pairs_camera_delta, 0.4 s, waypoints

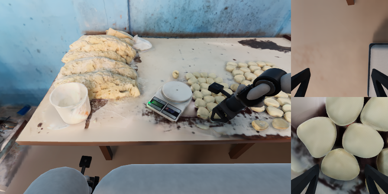R 309 75 613, -19 49 85, 79 -44 44, 67. L -283 390 654, -23 41 88, 97 17 17, 89. Base. Camera 515, 0 -70 -72

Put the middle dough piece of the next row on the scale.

R: position x=+1 y=+4 z=+6 rotation rx=+0.4 ry=-0.1 rz=-0.2 grip=-12 | L: position x=+0 y=+0 z=+0 | base forward=+0 left=+0 turn_left=+0.0
